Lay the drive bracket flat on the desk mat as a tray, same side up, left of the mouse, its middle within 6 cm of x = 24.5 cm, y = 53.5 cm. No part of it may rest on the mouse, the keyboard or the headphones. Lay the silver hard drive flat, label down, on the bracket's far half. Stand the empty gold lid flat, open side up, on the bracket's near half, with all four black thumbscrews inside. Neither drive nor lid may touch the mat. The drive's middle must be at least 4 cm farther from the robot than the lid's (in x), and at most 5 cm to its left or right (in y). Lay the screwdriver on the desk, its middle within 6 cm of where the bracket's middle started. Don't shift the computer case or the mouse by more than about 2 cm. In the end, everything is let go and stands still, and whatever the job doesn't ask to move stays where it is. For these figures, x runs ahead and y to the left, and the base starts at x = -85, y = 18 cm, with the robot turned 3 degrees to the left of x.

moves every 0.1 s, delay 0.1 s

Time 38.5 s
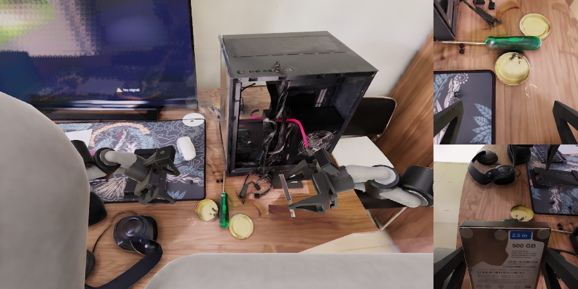C546 R539614321407536495494497600069e620545260 L474628334573568499500498400089e416534272

R469497501499501513490 L513494491499499488500
R466496503499502515490 L516490491500500485500
R470496503499502513490 L514492492500500488500
R470497502498502513490 L513494490499500489500
R467496504499502514490 L516491490500500486500
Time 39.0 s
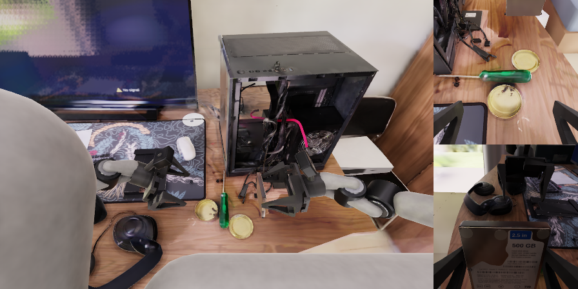C546 R524614321401515496495499600069e617560263 L482624330587550499500499400089e415539271

R471495504500502512490 L513493492500500488500
R473495501499502511490 L512495492499500490500
R477497502499502510490 L511494494500500490500
R478497503499502510490 L511494495500500490500e498513497
R482497502500501508490 L509496495499500492500e498512497
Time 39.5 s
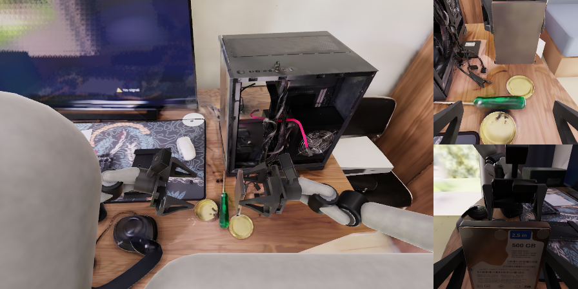C546 R512613322400497498498500600069e611573264 L487620326595532499499500400089e415543271

R487497501500501506490 L508497494499500494500
R490497501500501505490 L507498494499500495500
R491497501500501504490 L506497496499500496500
R491498501500501504490 L505496497500500496500
R491498501500501504490e492513496 L506496497500500496500
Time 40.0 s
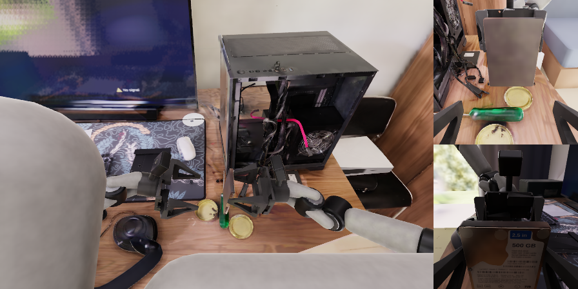C546 R506612323401489500500501600069e607580264 L489619325597524500500499400089e415547270

R491498501500500504490 L506496497500500496500
R491499499500500504490 L507496497500500495500
R493499498 L506497498499501496500
R497500498 L504498499
L502499500
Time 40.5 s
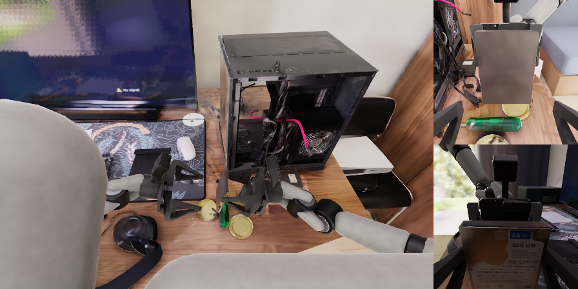C546 R503612324401484500500501600069e604584264 L492617324598518499499500400089e415549270

hold
hold
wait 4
L508498501501500500500
L514497502
L513498502502500501500
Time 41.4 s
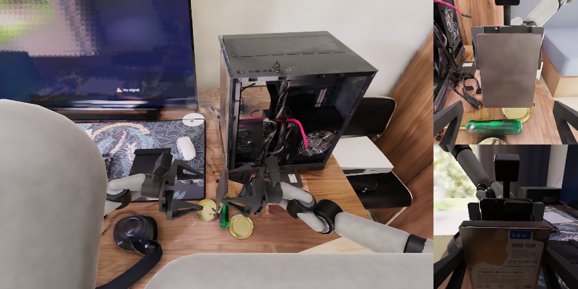C546 R502612323401483500500500600070e604584263 L494617324598518499499499400089e415549271

L512498501
L510499501
L511499500
L510499500
L508500499
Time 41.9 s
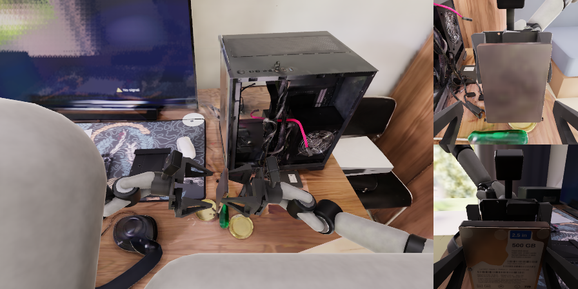C546 R502612323401483500500500600070e604584263 L499617325598518500499502400089e416550272

L508501499
L509501499
L508501499
L504500498
L501500498
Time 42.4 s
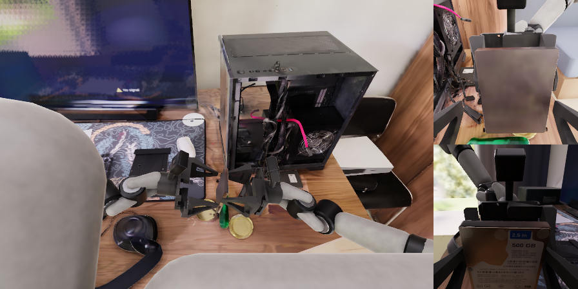C546 R502612323401483500500500600070e604584263 L501617326598518500499502400089e417551273

L501500499500500501469
L501500499500500501469
L500500499500500501482
hold
hold
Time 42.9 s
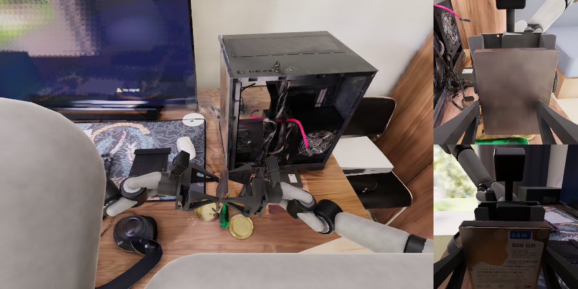C546 R502612323401483500500500600070e604584263 L502617325598518499499502400057e417551273

hold
hold
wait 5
L500501499500500500533
L500502498500500500533
L499504497499499499519
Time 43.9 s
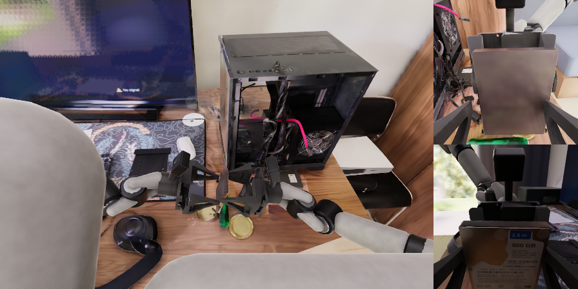C546 R502612323401483500500500600070e604584263 L502617325598519499499502400079e417551273

L498506496
L498506496
L498505497
L498503499
hold
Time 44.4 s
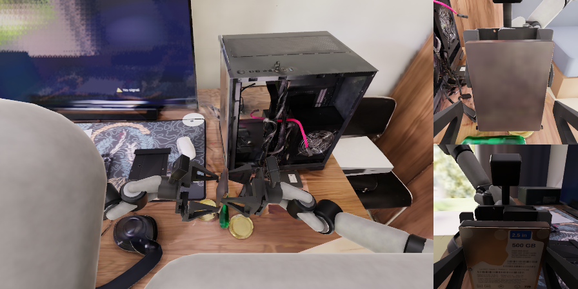C546 R502612323401483500500500600070e604584263 L502619324598518500500501400089e417552273

L502501500
L505501499
L506502499
L507502499
L504502500
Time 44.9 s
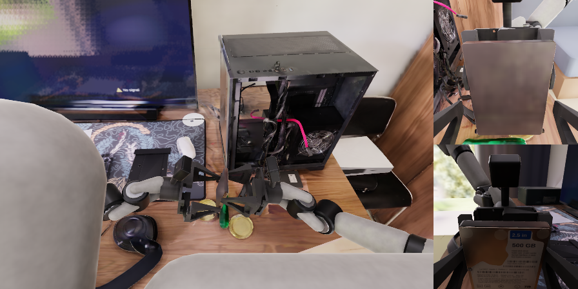C546 R502612323401483500500500600070e604584263 L503619324598518500500502400089e417553273

L502502499
L500501499499500500469
L500502499499500500469
L499501499499500500482
L500501500499500500489
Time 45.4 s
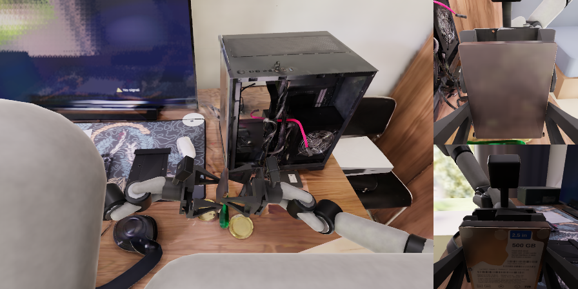C546 R503612324401483501501500600070e604584263 L504620324598518500500501400070e417553273

L500501499499500500489
L500500500499500500489
hold
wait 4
R500500500500500500518
R500500500500500500518
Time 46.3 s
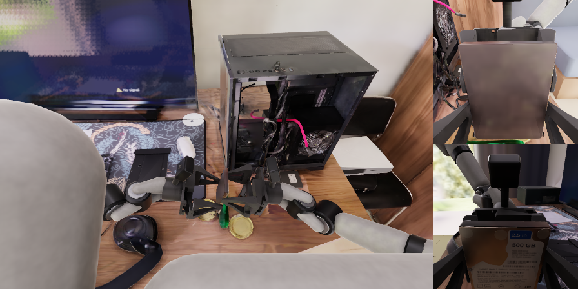C546 R503612324401483501501501600073e604584263 L504620324598518500500500400070e417553273

R499499500500500500513
hold
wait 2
R510502500501500498500 L488497500
R520504500 L475495500
R518505500505500494500 L466497508501499505490
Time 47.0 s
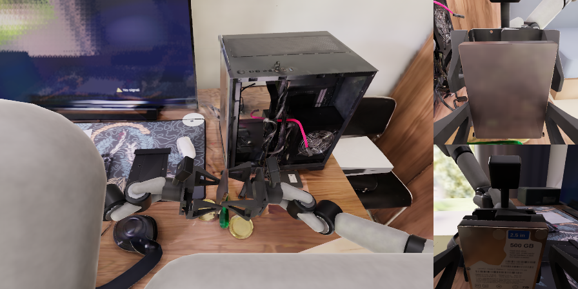C546 R505612323401484500500499600085e604584263 L502619322599517498498500400070e417552273

R510505502508501491500 L461502516500498511490
R504503501509502491500 L466499520501499511490
R502500502510502490460 L470499526501499513490
R503503501511502487460 L472504528500499517490
R503502502508501491467 L481501522501499512490
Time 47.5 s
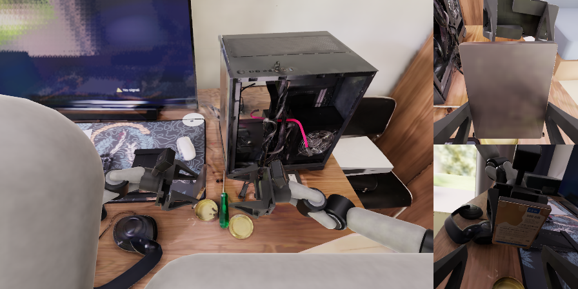C546 R507615323400501500500482598051e608579263 L486622331593537498499497400070e416545272

R503502502508501491488 L482500523502499512490
R501504502510502488500 L478505524501500516490
R502501502508502492500 L481503520501500512490
R502501502508501492500 L484498524502500511490
R501505501510501488500 L479505525500500516490
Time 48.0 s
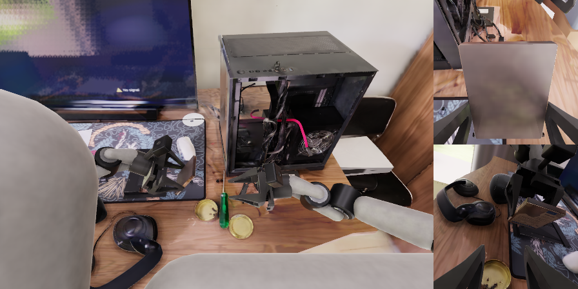C546 R508616324401517503497468595038e611574264 L477625340583556499501498400070e417541275

R501502500507501491500 L482502521501499512490
R501500502508501492500 L484497524502499511490
R501505501510501488500 L479503525500500516490
R501502500507501492500 L483500522501500512490
R501501502508500492500 L484497525502500511490e503500507
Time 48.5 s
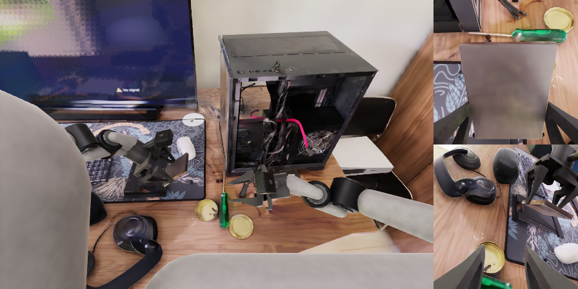C546 R507617323405532506491455589038e612570265 L468628350567574500502498400070e419539279

R502505503510500488500 L479504526501500516490e506502511
R501501502508500492500 L483503520501499512490
R500500502508499492500 L485502518500500511490
R501506502509498487500 L478504524499499515490
R500502501506498491500 L483501521501499512490
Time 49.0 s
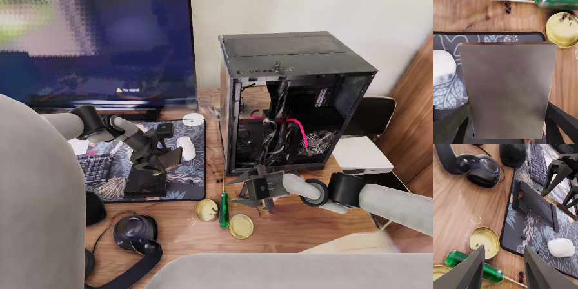C546 R507620324413548511479444580038e613567266 L457632360547588499503497400070e422540284

R500501502506497491500 L486497524502500511490
R500507501508495487500 L479502527501500515490
R498503500506496491500 L483500522501499512490
R498501502506496492500 L486498522501499511490
R499505502508495488500 L479501526500499515490
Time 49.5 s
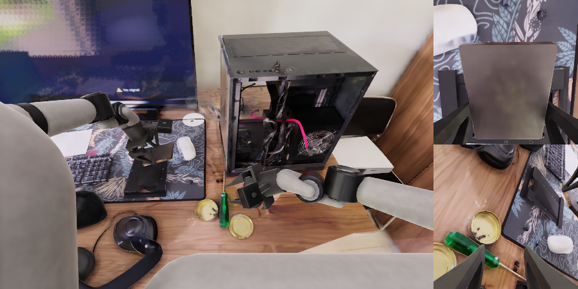C546 R507623325421560512466441573038e613565268 L450633369530595499504498400070e428541290

R498502501506497491500 L484499522501499512490
R497500501506496491500 L487499522501500511490
R499505502507495488500e496492511 L480503526500500515490
R498502502506496492500e496491511 L484502520500499511490
R499501505506496492500 L496512513501500506490
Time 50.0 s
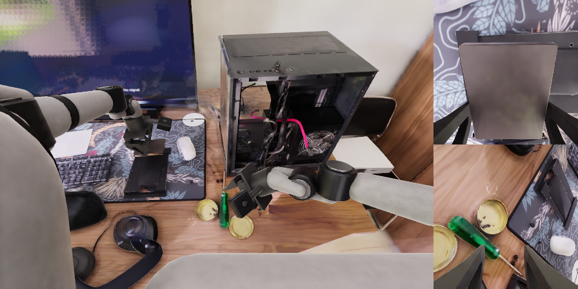C546 R506625324432573513448441561038e611564271 L439636380505600499505499400070e439545299

R502505507507496488500 L495525512501500506490
R499504503505496490500 L494527507500500505490
R498504503506495489500 L501530501
R500507505507494486500 L504527502
R499508506507492485500 L503521501
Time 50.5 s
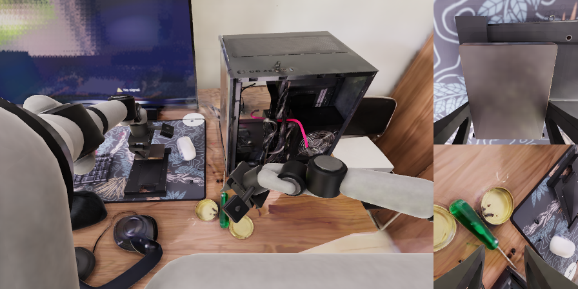C546 R506629327448584516431447549038e608563276 L437647384498600500505500400070e448552304

R499508508506491485500e487495518 L503515499
R500509509505491484500e486495520 L500507499
R500508509505490484500 L499502500
R499508509504489485500 L498499501500500500514
R499509508503489485500 L499499501500500500514
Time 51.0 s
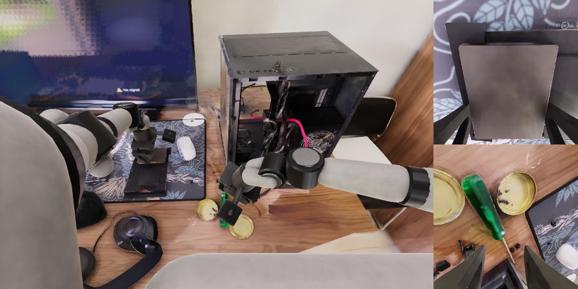C546 R507634331468593517413464534038e602562284 L438651384499600500505500400070e450556305

R499509509503490484500 L500499500500501500511
R498508508503490486500
R498504505502493491500
R500504504502495492500
R501505504502495491500
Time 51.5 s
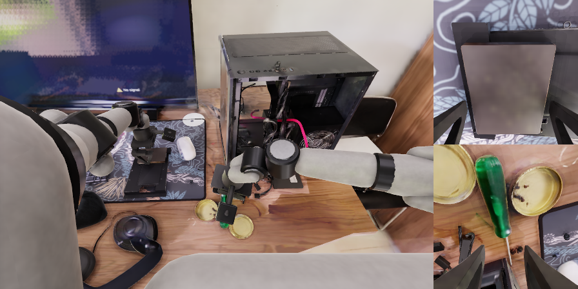C546 R507638334487598518403484519038e594563291 L438651384499600500505500400082e450556305

R500506504502494491500
R499503504502495493500
R500504504501495493500
R501505504501495492500
R501503503501497495500
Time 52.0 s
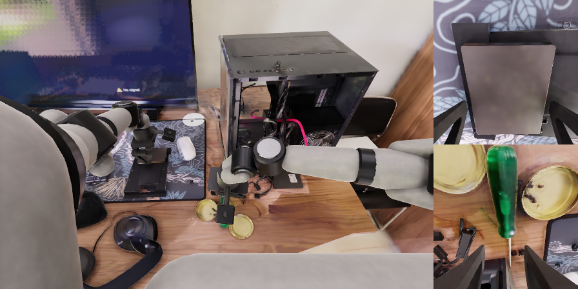C546 R508641337501598520400499510038e589563295 L438651384499600500505500400082e450556305

hold
hold
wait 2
R499511500500498499500 L500492500
R497522500500496499500 L500484500
R496526501500497500500 L499471498
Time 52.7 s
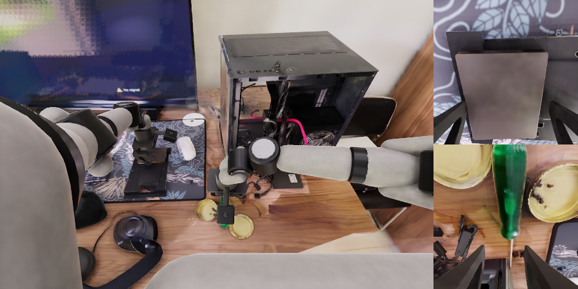C546 R508643338503598521400502507038e587563296 L440651383500600498503498400082e450554305

R494526500 L496461494502497501500
R496517500 L495468498502498501500
R496509499 L497476492503498501508
R496506499 L503485481501499501508
R496505500 L505488477500499501505
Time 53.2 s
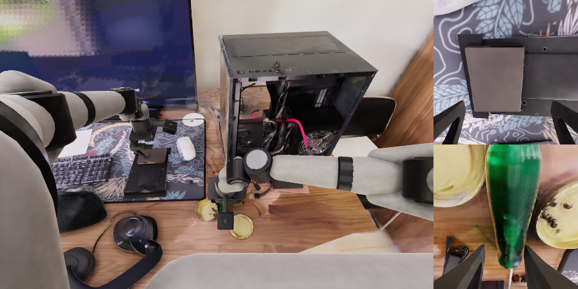C546 R507653339503598522400502505038e583568296 L444639376501600499503499400089e442541300

R498505499 L499487484
R498503499 L499488491
R497501499 L499491492
R497500499 L500494491
R497500499 L500494492
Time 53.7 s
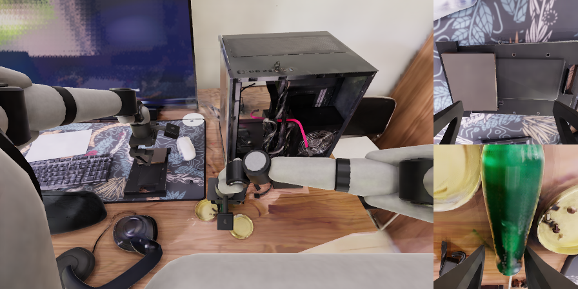C546 R507654339503598522400502505038e583568296 L445635370500600499504499400089e436535295

R498500499 L499494494
R498500499 L500495495
L499496494
L500495494
L499496496
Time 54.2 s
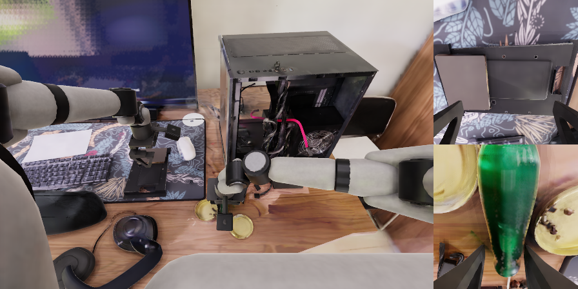C546 R507654339503598521400502505038e582568296 L447633367500600500504500400089e434533293

R499500500500499501473 L498497499
R499500500500499501473 L497499499
R501500500500500500485 L497499499
R501500500500500500489 L497499500
R501500500500500500489
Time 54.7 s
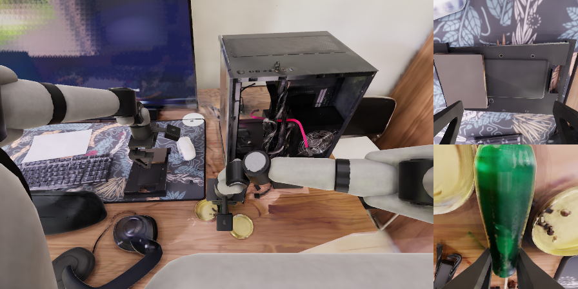C546 R506654338502598521400501504022e583568296 L446633367500600500505500400089e433532293

R501500500500500500489
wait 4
R500489499
R500479497
R498472486500503500490
R500471480500506499490
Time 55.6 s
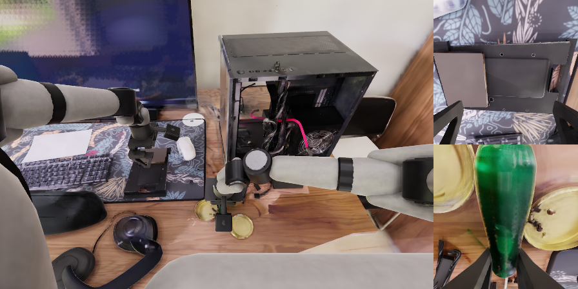C546 R505648336500598522400499505022e584567295 L446633367500600500505500400089e433532293

R500476476499505499490
R501483473499507499490
R502486469500509499490
R501488464500509499490
R501492476500506499490
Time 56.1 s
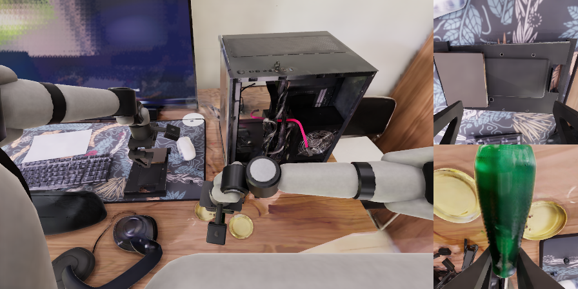C546 R504639322503598522402499517022e589565293 L446633367500600500505500400089e433532293

R511494480499510499490e507491497
R522492478500517499490e512487495
R519493482500512499490
R523496495500511499490
R533499501500515499490
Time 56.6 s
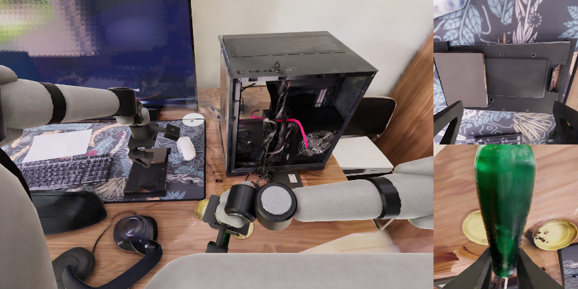C546 R510638312507598519407499536022e594562290 L446633367500600500505500400089e433532293

R531500500500513499490e514482494
R530500501500512499490e512480495
R533499503500514499490
R532498506500514500490
R533501504499513500490
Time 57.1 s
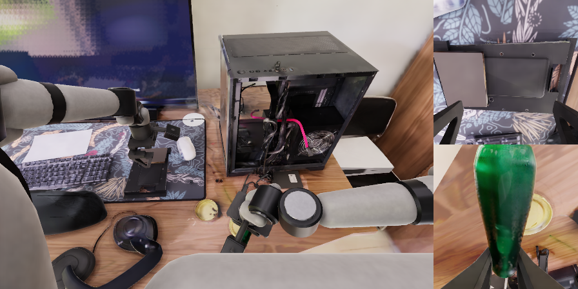C546 R527639313513598517418501557022e601557285 L446633367500600500505500400089e433532293

R534501504500515500490
R532501502500514500490e511484490
R532501501499514500490e511483490
R535499505500514499490
R533500505500513499490
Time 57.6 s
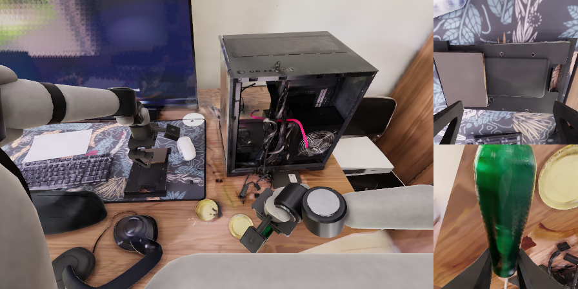C546 R543640314517598513433501575022e608551279 L446633367500600500505500400089e433532293

R531500504500514500490
R533501501499515501490
R532501501500513500490
R530509501500512500490 L506499493500499498500
R526518500499512501490 L511499486500498497500
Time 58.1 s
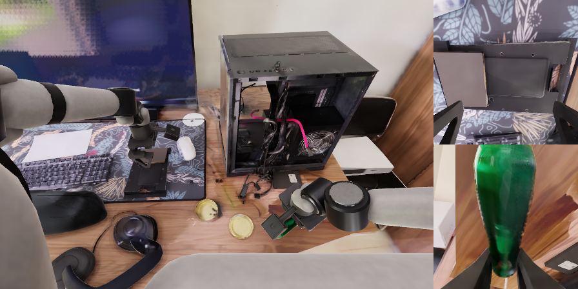C546 R557641317519598511450500586022e612548273 L446632366500600500505500400089e433532292

R522516500499510500490e501500499 L510500487500499497500
R513518498499506499490e497504503 L512499483501498496500
R502520501 L518498476501496494500
R496517501 L517499477500497495500
R496512499 L515499478501497495500
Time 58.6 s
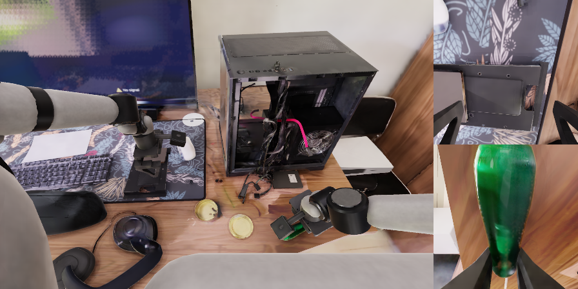C546 R565652316521598507460502592022e612550272 L455633356509600501510500401089e429529287

R498506502 L518498475502496494500
R498504503 L517499477501497494500
R499500503 L515499478500497495500
R498499501 L518499475501496494500
R498499501 L518501475500497494500
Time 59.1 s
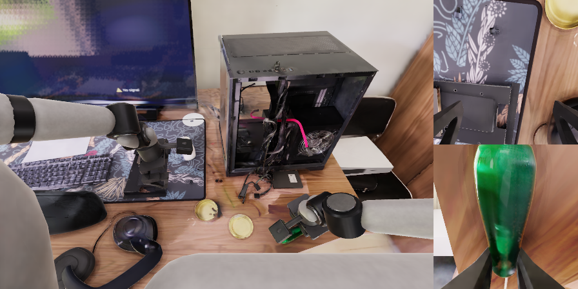C546 R564654316521598508460501592022e612553273 L463632346517598505516502401089e425527282

R499499501500500500521 L517500477500497495500
R498499501500500500521 L520501475501496495500
R499499501500500500516 L520502475500497495500
R500492501 L520503478499498495500
R501484501 L523502479500497495500
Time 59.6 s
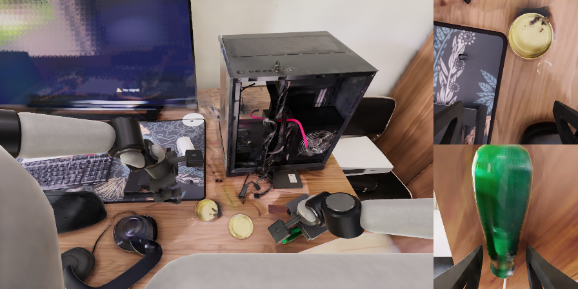C546 R564654316520598508460501591041e612553273 L473632335526596507521502402089e422527278

R500484499 L524502479500498496500
R508478498 L525504480499499497500
R513472494 L528503483500498497500
R512474494 L527503485500499497500e499514504
R521481492 L531504485e502517508
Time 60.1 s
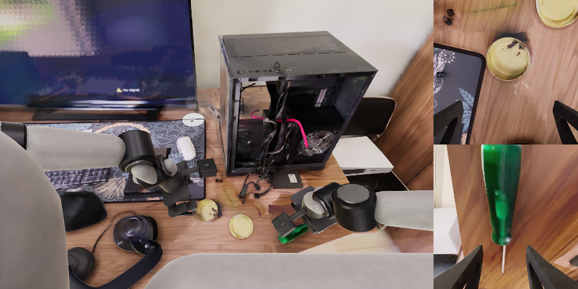C546 R565643317520598510460498591041e614544269 L485634325531595509526500403089e422530279

R529485485 L532504489
R530487486 L533501492
R530487488 L535501493
R530486487 L535502493
R529487487e500467479 L535501493
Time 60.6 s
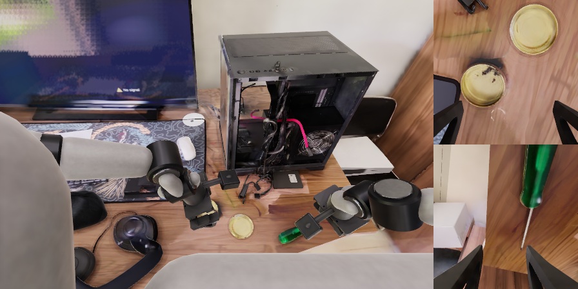C546 R579637311520598509459500591041e617532260 L498636320530595509526501404089e425538284

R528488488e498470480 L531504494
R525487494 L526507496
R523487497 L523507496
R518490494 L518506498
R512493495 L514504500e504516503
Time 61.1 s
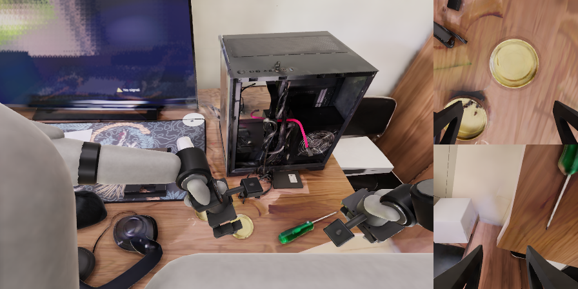C546 R590633306520598508459501591041e617521251 L510639317531595509525501403089e430547290

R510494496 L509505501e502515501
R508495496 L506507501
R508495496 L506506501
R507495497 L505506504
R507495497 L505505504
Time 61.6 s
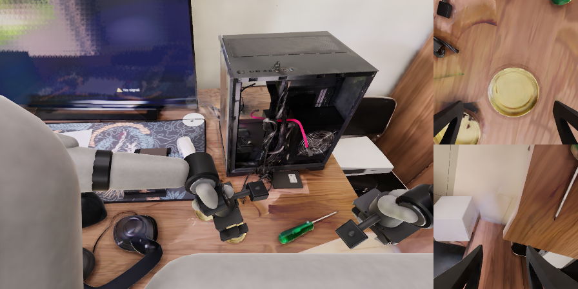C546 R593631305520598508459501591041e617518248 L512642317531595508525499403089e432551291

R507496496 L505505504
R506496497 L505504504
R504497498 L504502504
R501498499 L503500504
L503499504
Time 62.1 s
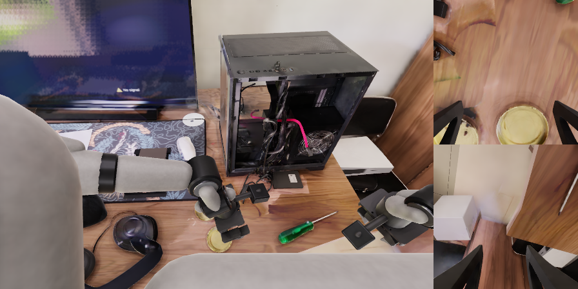C546 R595630304520598508459501591041e616516246 L513644317531595507525499403089e433553291

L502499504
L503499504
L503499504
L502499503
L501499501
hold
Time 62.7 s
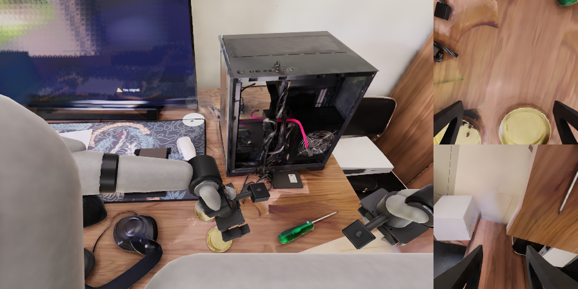C546 R596629304520598508460501592041e616516245 L514644318532595508525500403089e432553290

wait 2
L493499495
L485499490
L478499486
L478500483
L482499487
L486498490
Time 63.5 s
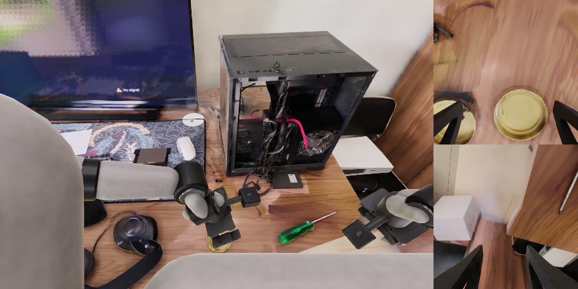C546 R596629304520598508460501592041e616516245 L507644314532594510526501403089e428551287

L489498490e490496489
L492498490e491497490
L493501488
L492500492
L493499492
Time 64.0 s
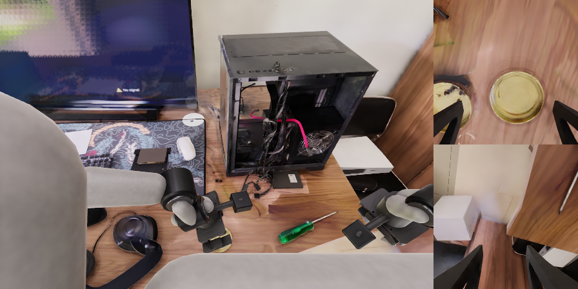C546 R596629304520598508460501592041e616516245 L502644312532594510526502403089e424548283

L495498492
L495499489
L497499492
L499498495
L501498496
